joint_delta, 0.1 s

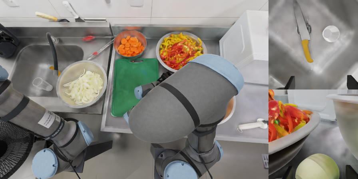R joints -49 -122 -136 -45 23 124, 506 -348 225, 44 -84 -32, -88 -47 0, 87. L joints -42 -121 -69 -80 90 -175, 573 712 408, 0 0 -100, -67 74 0, 88. Camera 152 -118 1020, 32 7 -94, 8 -100 -5

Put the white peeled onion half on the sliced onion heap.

R497495500510498493501
